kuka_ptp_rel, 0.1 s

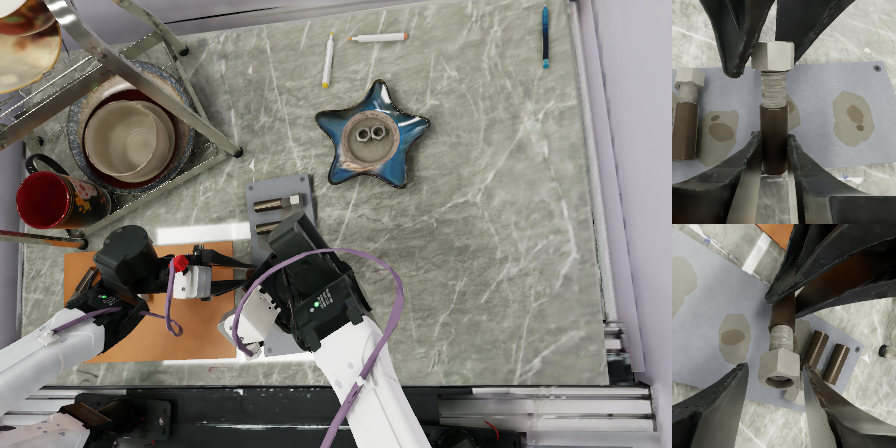R joints 34 101 66 -30 -40 -94, 286 -11 95, -9 72 -69, 69 54 48, 46. L joints -23 101 38 26 60 28, 278 42 69, 4 -96 -28, -100 -6 6, 20. Camera 304 -194 707, 10 15 -98, 3 -99 -14

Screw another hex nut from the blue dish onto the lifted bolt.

R: PTP_REL {A1 -0.04, A2 0.05, A3 0.11, A4 -0.12, A5 -0.06, A6 -0.07}
R: GRIP(45.6)
L: GRIP(0.0)
